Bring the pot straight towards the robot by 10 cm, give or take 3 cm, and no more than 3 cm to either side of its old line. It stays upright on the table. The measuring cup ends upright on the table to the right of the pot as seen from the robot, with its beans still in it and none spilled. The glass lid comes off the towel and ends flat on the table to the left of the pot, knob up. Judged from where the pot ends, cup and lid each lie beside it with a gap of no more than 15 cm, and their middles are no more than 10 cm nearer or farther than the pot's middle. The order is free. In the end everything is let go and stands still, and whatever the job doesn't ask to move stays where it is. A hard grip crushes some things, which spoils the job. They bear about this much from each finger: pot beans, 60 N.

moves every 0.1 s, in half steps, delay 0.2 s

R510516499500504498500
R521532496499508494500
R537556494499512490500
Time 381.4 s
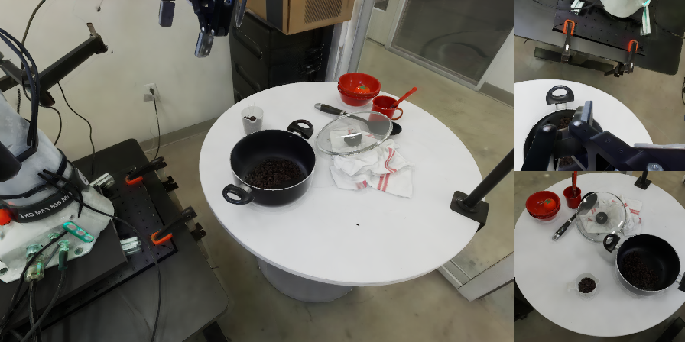C548 R467542356459591495432473568088e389455309

R550574490497518488500
R550576488495518487500
R552580486495520487493
R556580487494520485493
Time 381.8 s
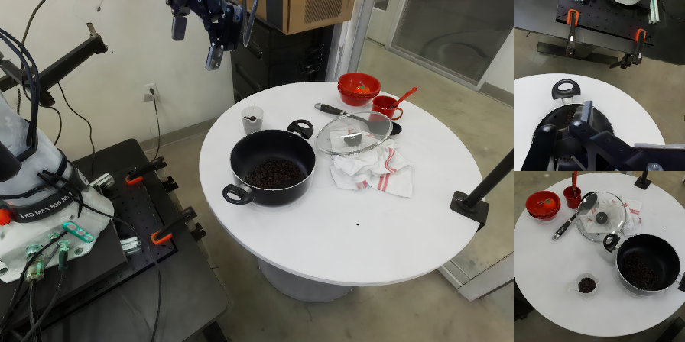C548 R472551356463593498435476572088e391455311

R558582485494520485495
R544560487495514489500
R544560485495516489500
R550564486495518487500
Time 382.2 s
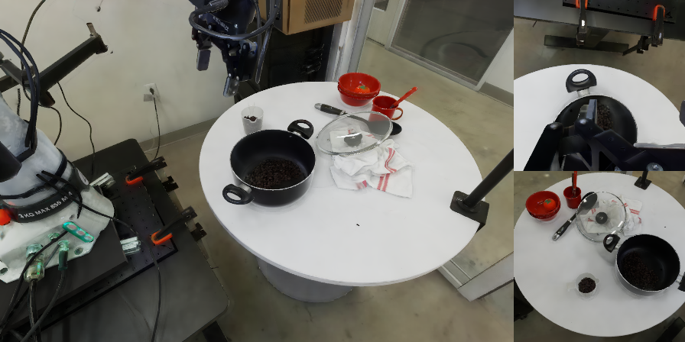C548 R479563355468595500440480577080e396454314

R556574485496520483500
R542558487495514487500
R542564487495514489494
R548566488495516487494
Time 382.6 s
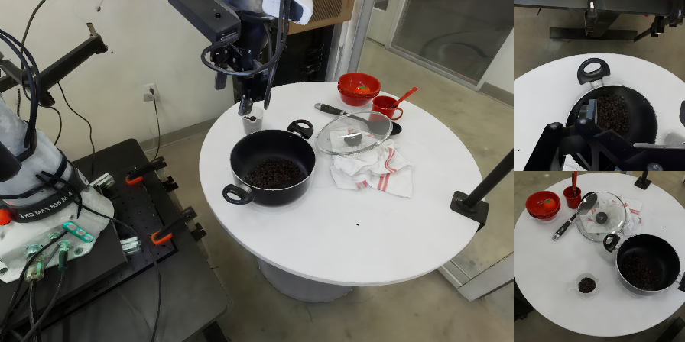C548 R485572353474597501445484582080e401454317

R556576487494520485500
R542560487495516489500
R542564487495516489500
R548568488495518487500
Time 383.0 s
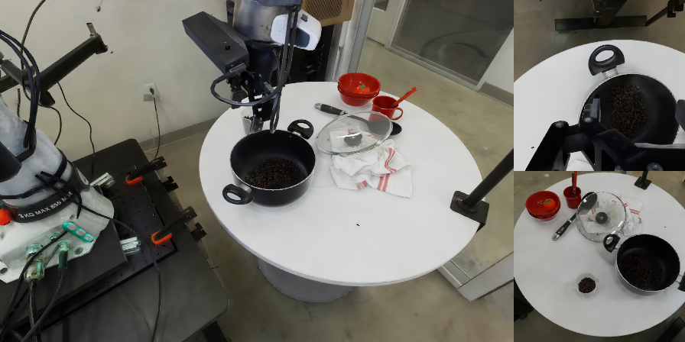C548 R492581352480598501450489586074e407454320

R556576487496520485500
R542560489497516490500
R543564491497516490495
R547566492499518488495
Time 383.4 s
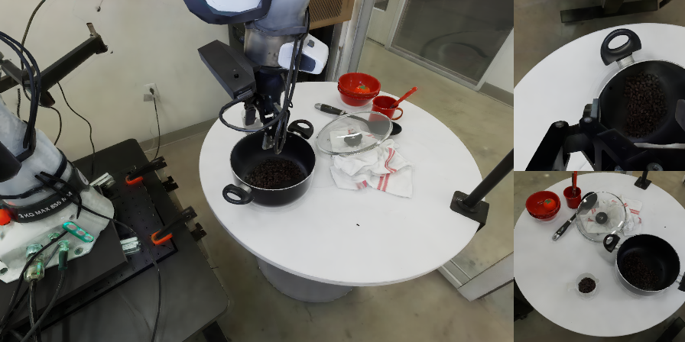C548 R498591351486599500456493589075e415455324

R555572493500522486500
R543560493501518490500
R541558495499516492500
R541550497499516492500
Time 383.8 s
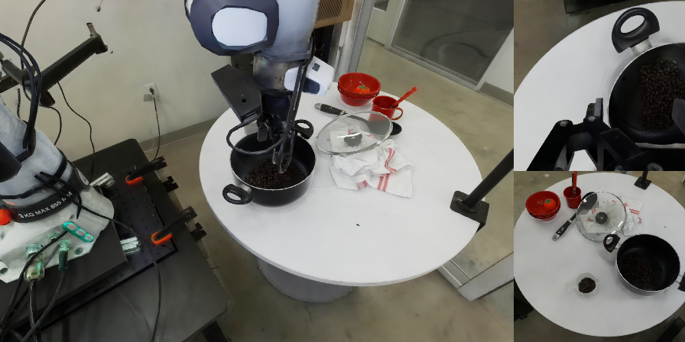C548 R504600350492600500462497592069e423457329

R543544497499516490500
R540540499501514492500
R536534498501512494500
R530526500501510494500
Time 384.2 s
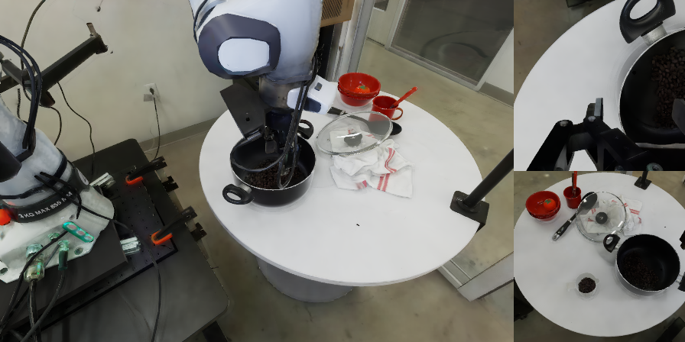C548 R507607349495600500467499594069e429460332

R528520499501508494500
R526518501501508494500
R526516501500508496500
R524516501500508496500
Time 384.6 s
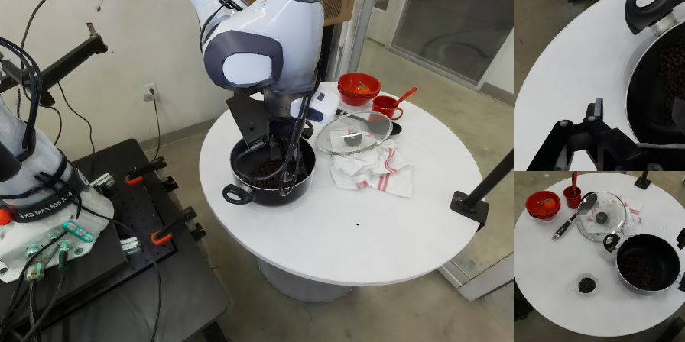C548 R510611348497600499469500595069e433462334

R526518501502510496500
R522516503502508496500
R518510502502506496500
R516506504502504496500
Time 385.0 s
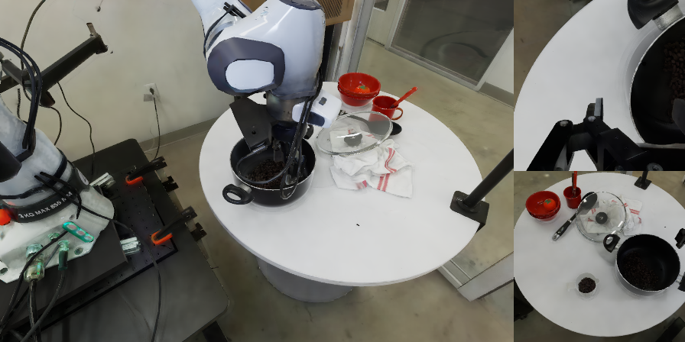C548 R511613348498600499471500596069e435463335

R513502506
R513500506
R511500505
R510500503
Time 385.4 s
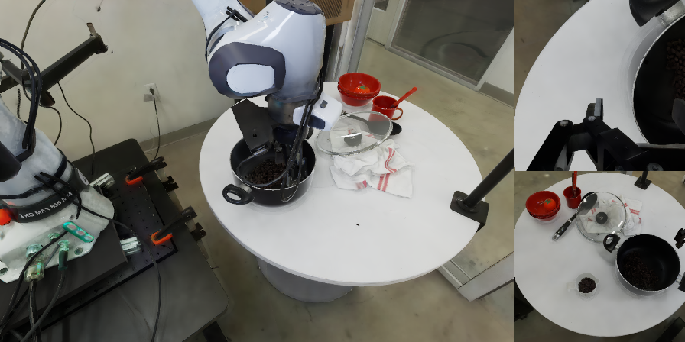C548 R512614348499600499472500596069e436464336

R506502501
R504502500
hold
hold
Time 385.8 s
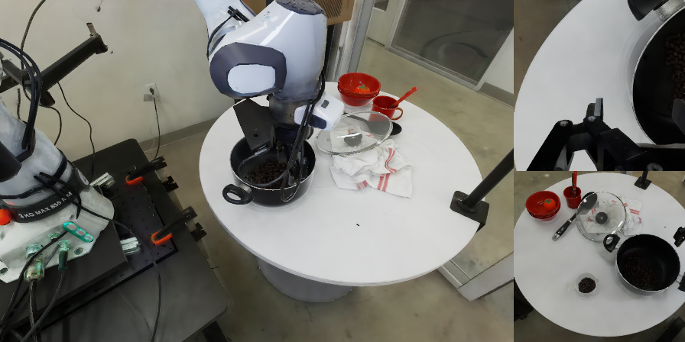C548 R513614348500600500474500596069e436464336

hold
hold
hold
R500518500
R500536502
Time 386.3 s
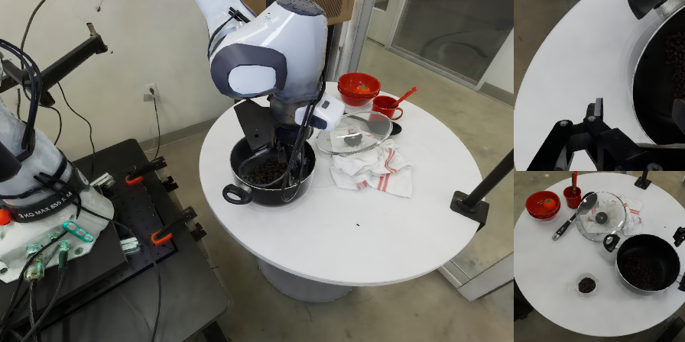C548 R513614348500600500473500596069e437464336

R500562504
R500578504498502502500
R502580502
R504560502
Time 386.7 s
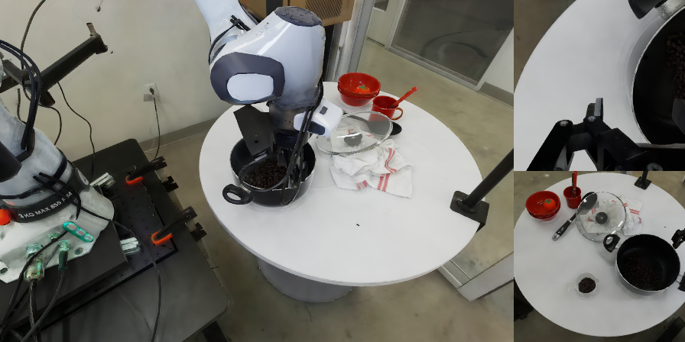C548 R513620349500600501474499596069e440467338

R506550501
R508540501
R506534501
R504530500
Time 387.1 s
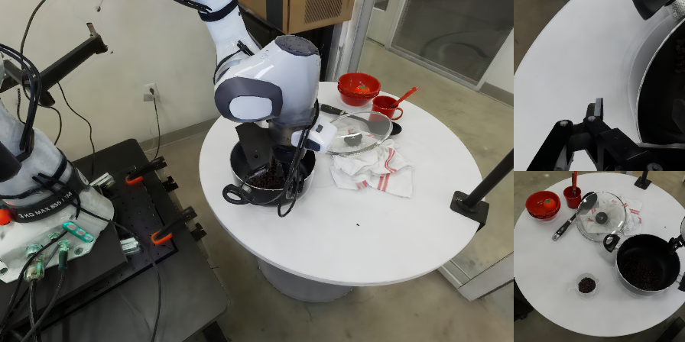C548 R513629349499600500474500597069e447472341

R504522500
R504520500
R504518502
R504518502
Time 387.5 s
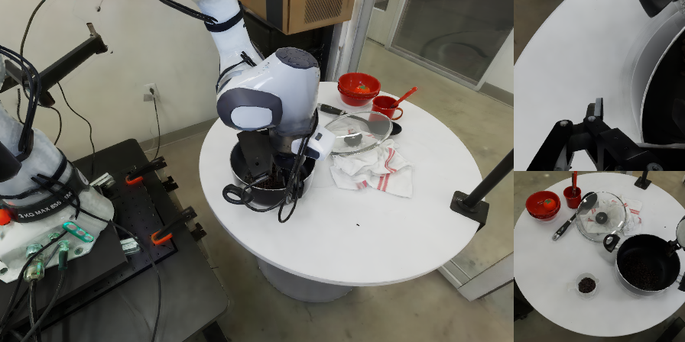C548 R513633349499600500474500597069e450475342

R502518500
R502516500
R502510500
R502504500
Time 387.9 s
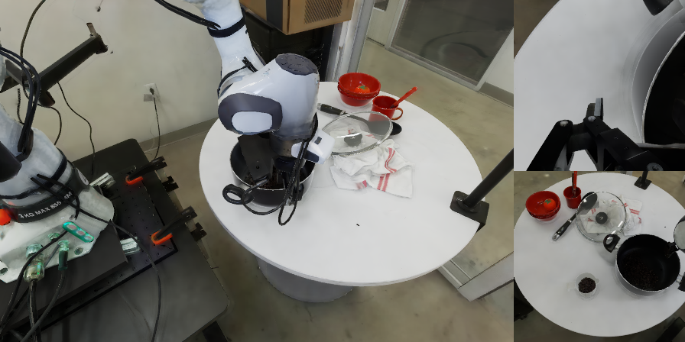C548 R513636349499600500474500597069e452476342

R502500500500500498460
R502498500500500498460
R502498500500500498460
R500500500500500500460
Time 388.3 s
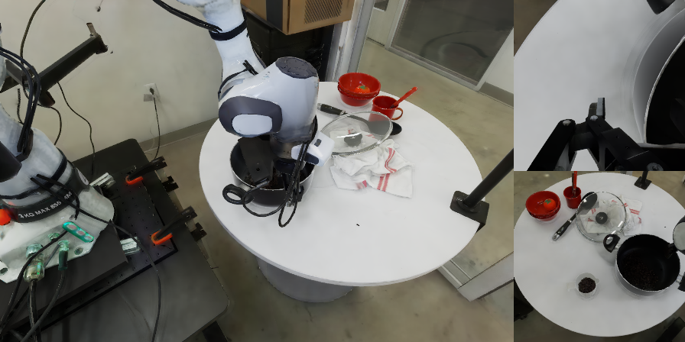C548 R513636349499600500474500597056e452477342

R498500500500500500460
R498500500500500500465
R498500500500500500475
R498500500500500500486
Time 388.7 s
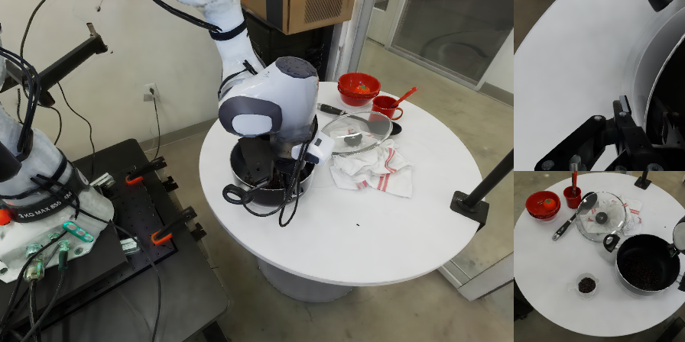C548 R514636349500600500474500597019e452477342

hold
hold
hold
hold
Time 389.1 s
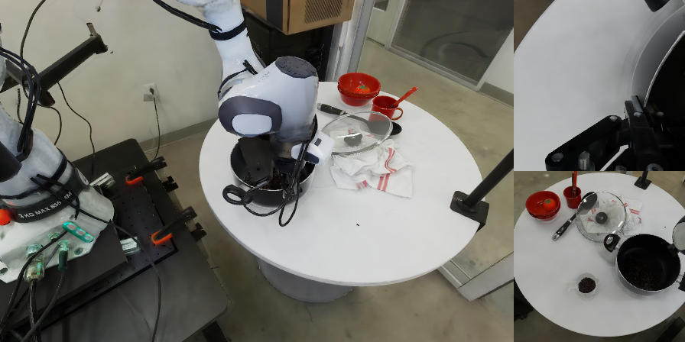C548 R514636350500600500474500597003e452477342

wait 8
R491490495500504500497
R481480490500508500497
R466478484500516500497
R452476478500524500497
R442476477500530500497
R436476476500532500497
R434476478500532500497
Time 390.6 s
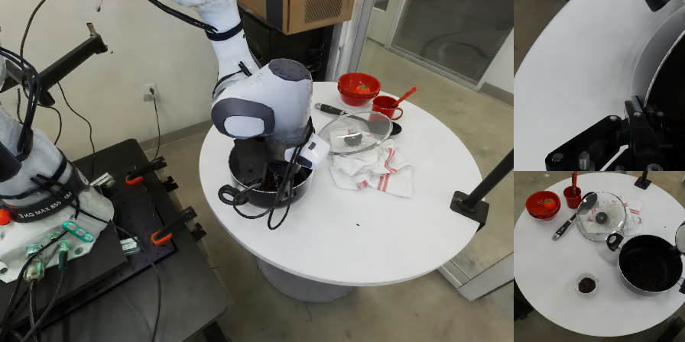C548 R509636347500600500483500599003e451475342

R434476480500532500497
R433476484500532500497
R433476486502532498497
R433476490502532498497
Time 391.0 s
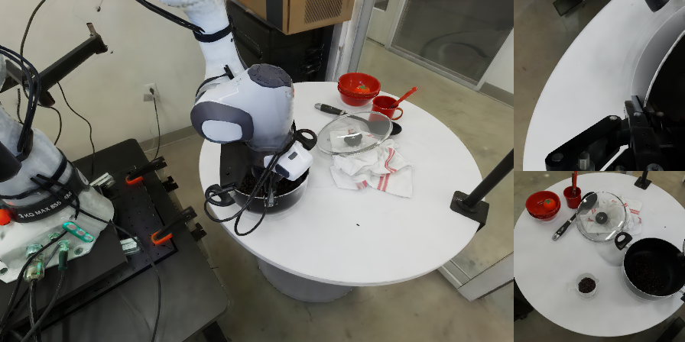C548 R500636342499600499499501600003e449473341

R433476490502532498497
R437476488502532498497
R443476489502528498497
R451478492502524498497
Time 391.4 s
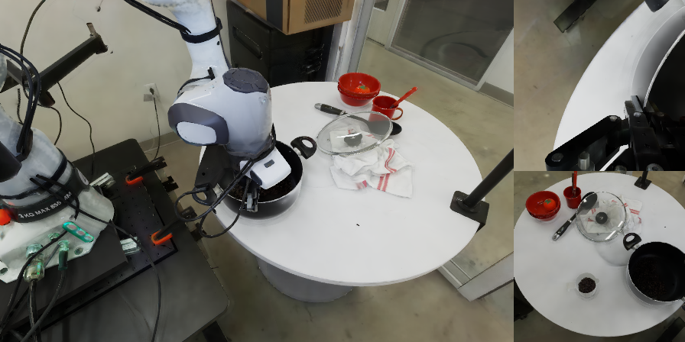C548 R490636339499600499514501599003e446471339

R462480495502520498497
R470482498502518496497
R478484501502514496497
R481484504502514496497
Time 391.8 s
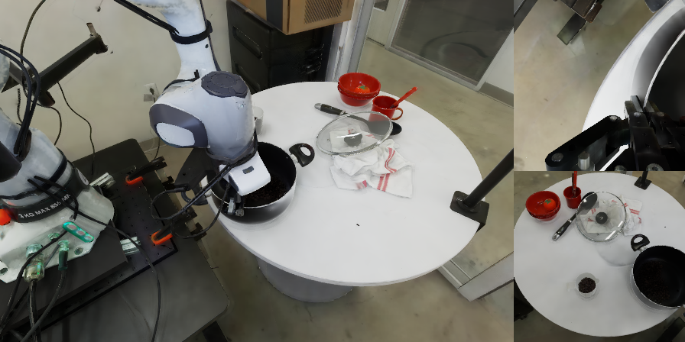C548 R483636336498600499524502597003e445470337

R486484502502512498497
R491490505502508498497
R497496506502506498497
R499496506
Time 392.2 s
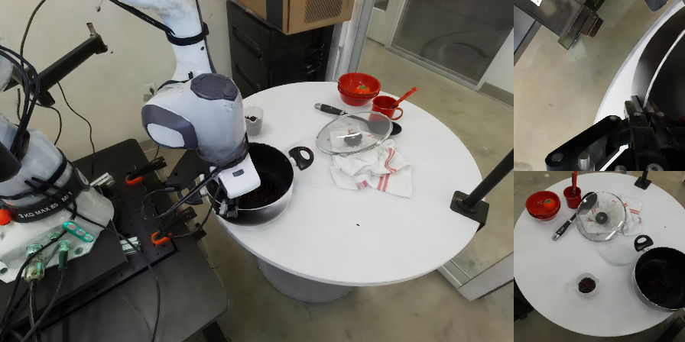C548 R480636336498600499528501596003e445469336

R503496508
R505496509
R505496509
R505496509
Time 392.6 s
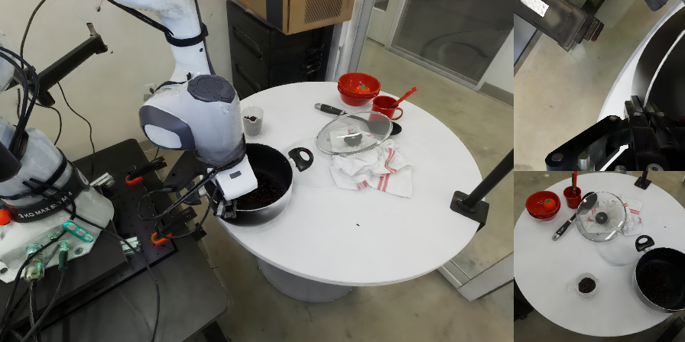C548 R479636335498600500529501596003e446469335

R505496509
R507494509
R507496509
R507496509
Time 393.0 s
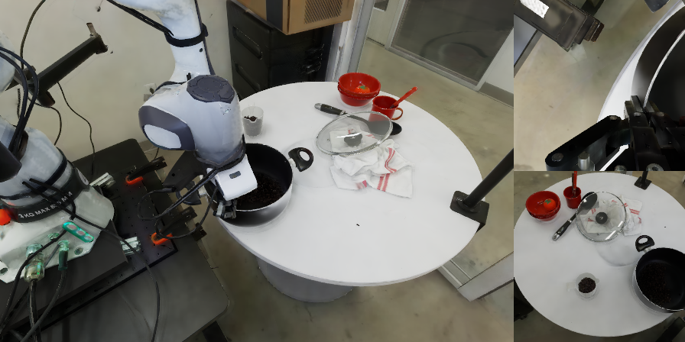C548 R479636335498600500529501596003e446469335

R505496507
R505496505
R506496503
R506496503
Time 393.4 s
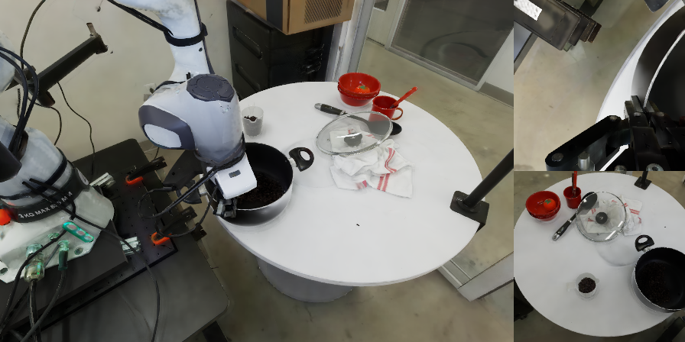C548 R479636336499600500530500595003e446469335

R504496502
R504496502
R502496502
hold
hold
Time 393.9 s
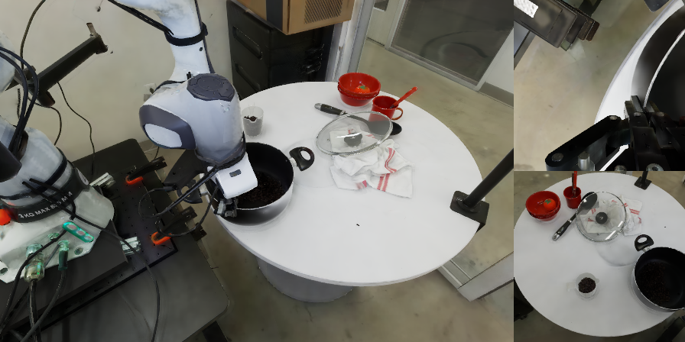C548 R480636336499600500530500595003e446469335

hold
hold
hold
hold
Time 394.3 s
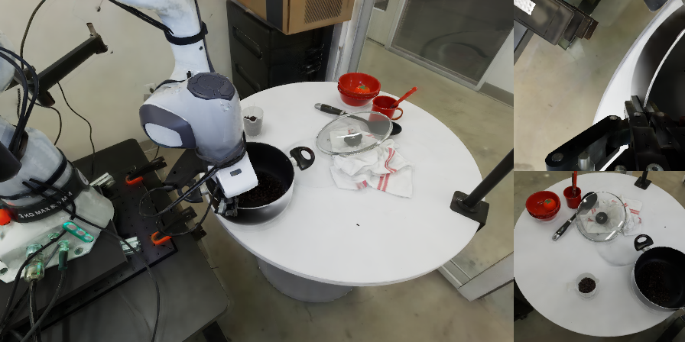C548 R480636337500600500530500595003e445469335

R496500498
R496500498
R496500498500500500525
R496500498500500500525
R496500498500500500523
R492504497500500502513
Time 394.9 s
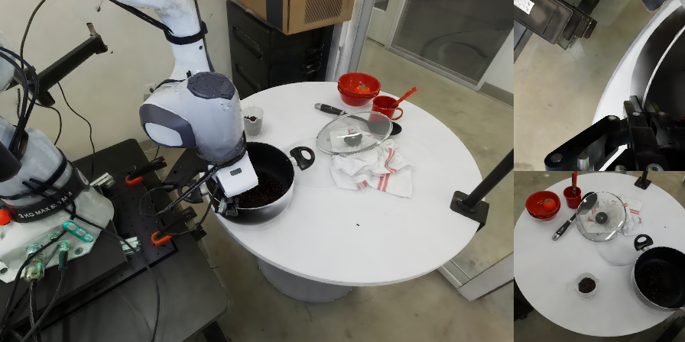C548 R481635337500600500530500595015e445469335

R490506497
R490508497
R494506497
R498506498
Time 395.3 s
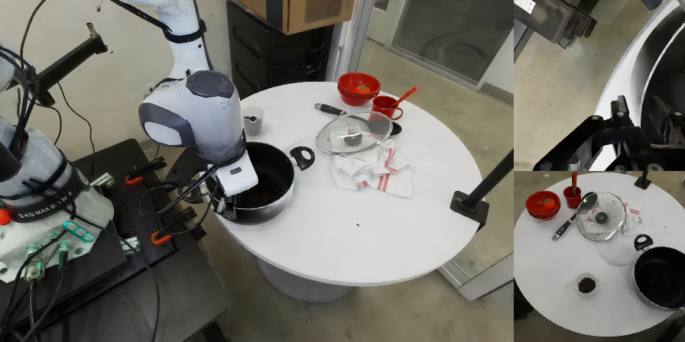C548 R480635337500600500530500595028e445469335

R500504500
R502504500
R502504498
R502504498
R504484500500500500504
R503466504
R506424515500498500513
